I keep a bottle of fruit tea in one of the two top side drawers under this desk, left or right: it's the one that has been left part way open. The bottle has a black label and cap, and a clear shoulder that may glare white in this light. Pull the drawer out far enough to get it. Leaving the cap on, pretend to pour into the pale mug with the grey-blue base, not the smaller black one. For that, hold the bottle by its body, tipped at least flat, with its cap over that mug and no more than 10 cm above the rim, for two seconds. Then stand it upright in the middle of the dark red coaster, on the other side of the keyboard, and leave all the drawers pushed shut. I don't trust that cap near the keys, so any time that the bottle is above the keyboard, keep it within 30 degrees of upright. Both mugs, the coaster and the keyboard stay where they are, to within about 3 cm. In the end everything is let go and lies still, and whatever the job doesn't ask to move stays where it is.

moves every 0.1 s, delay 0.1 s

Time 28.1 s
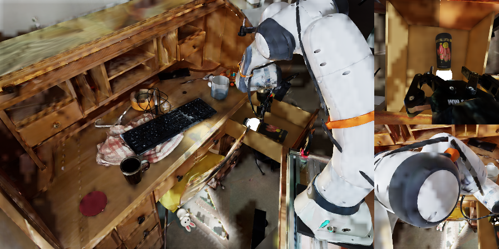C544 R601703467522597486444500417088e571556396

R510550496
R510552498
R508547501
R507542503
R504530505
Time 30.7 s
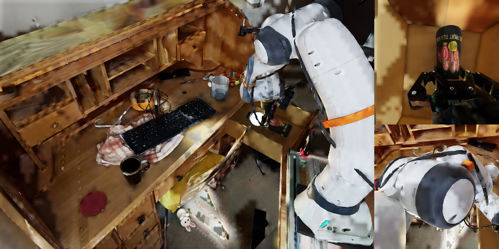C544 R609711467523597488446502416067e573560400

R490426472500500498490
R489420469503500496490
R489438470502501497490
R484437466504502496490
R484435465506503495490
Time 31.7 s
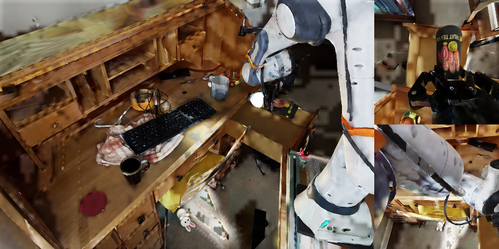C544 R602675459529596499449514415067e574533374

R502493489
R499493491
R498494493
R498496495
R499498497
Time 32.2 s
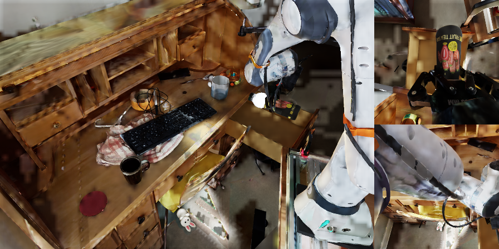C544 R603673457529596498447514416067e575531373

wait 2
R501501502
R501501502
R501501502
R501501502
R501501502
R501501502
R501501502
R501501502
R501501502
R501501502
R500501502
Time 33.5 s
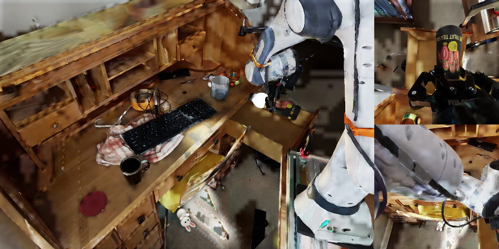C544 R602673456529596497447513416067e576531372

R500501502
hold
hold
hold
hold
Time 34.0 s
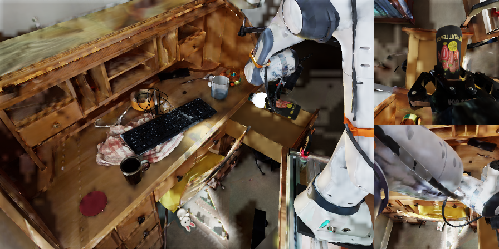C544 R603673456529596497447514416067e575531372

hold
R496494501504500498490
R494489502507500496490
R489479505514500491490
R486473505519500489490
R483469504523499488490
R482469504524499487490
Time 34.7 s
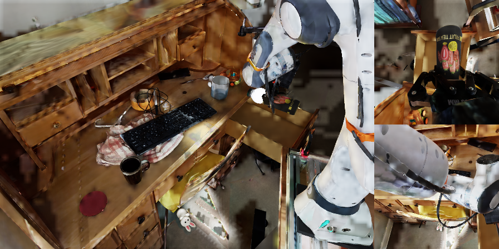C544 R600666459538592508449528419067e571530365

R481469508524499486490
R481468513524499484490
R479469522521499483490
R478470529519499483490
R479472533516499483490
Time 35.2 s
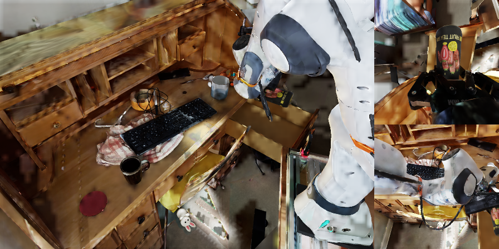C544 R589656461551580530456555429067e558534349

R478475536511500484490
R475480537507501485490
R473485537505501487490
R479491530503501490490
R483494528502501492490
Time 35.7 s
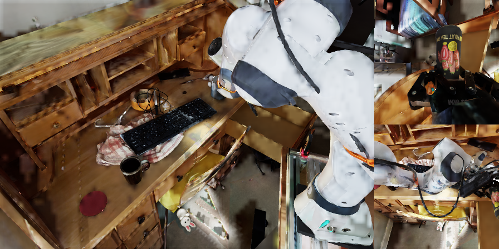C544 R579648472564567539467569436067e545546345

R487496524501501493490
R487497521500501494490
R488498518500501495490
R489499516500501496490
R491499513500501497490
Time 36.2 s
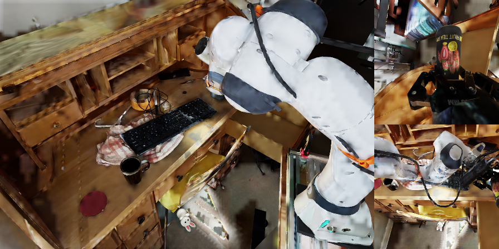C544 R573646479569561539471572437067e541552349

R493500511
R494500510499501497490
R494500509
R494501509
R496501507
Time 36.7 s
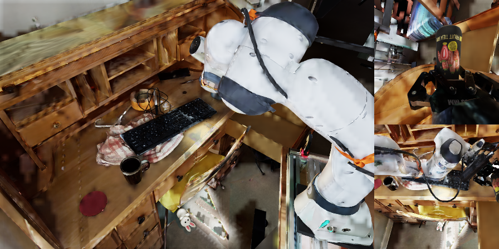C544 R570645483571559538473573437067e540555351

R498502505
R500502503
R501502502
R501502501
R501503501
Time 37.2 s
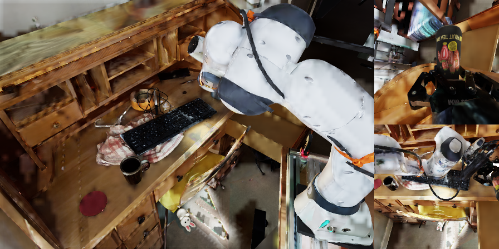C544 R569645484571559538473573437067e539556353

R500502501
hold
hold
hold
hold
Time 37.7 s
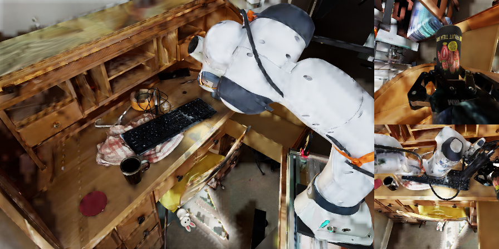C544 R569646485572559538473573437067e540556354

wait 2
Re508489505
Re517479512
Re526470519
R499500498501501503490e534464523
R498499497501501504490e538462525
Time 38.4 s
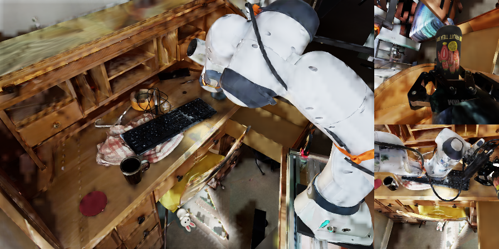C544 R569646485573556539477573436067e543553357

R498498497500501503490e541464525
R498499496e540469525
R499501497e536477524
R501503498
R502505499
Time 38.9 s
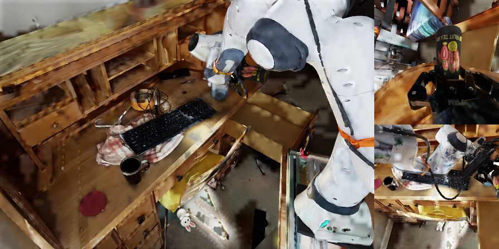C544 R569644485571560537473572436067e556541365

R503507499
R502507499501500497490
R502506500
R503504501
R503502502
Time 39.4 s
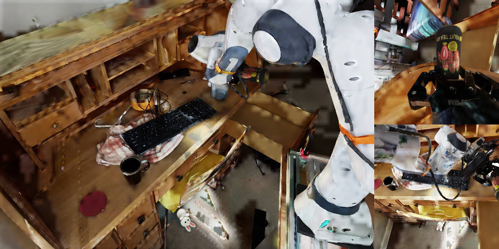C544 R568646484571559538473573437067e559539367

R502500502
R501499502
R500498502
R500498502
R499498502
R499498502
R499499501
